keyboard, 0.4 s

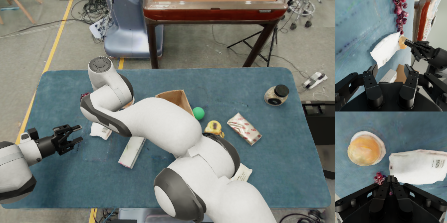R -299 785 398, -24 97 7, -27 1 -96, 1. L -393 754 230, 65 51 56, 21 -83 51, 60. Camera 859, -1 91 41, 100 1 0

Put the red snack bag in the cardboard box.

R> a2 f9 x1 L> a3 w1 x1
